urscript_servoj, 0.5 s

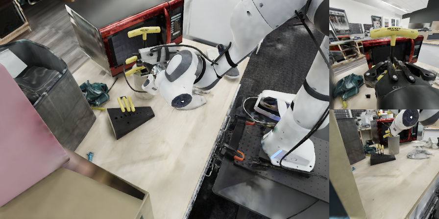R joints -10 8 28 -132 -112 113 -37, 648 -1 238, 75 -65 -12, -66 -75 -7, 12. Camera 246 659 824, 26 -56 -79, -90 -43 0
servoj([-0.1812, 0.1465, 0.4877, -2.2994, -1.9575, 1.9718, -0.6449])
rq_move(217)

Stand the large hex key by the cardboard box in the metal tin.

servoj([-0.1703, 0.1825, 0.4902, -2.3377, -1.9923, 1.9041, -0.5394])
rq_move(255)
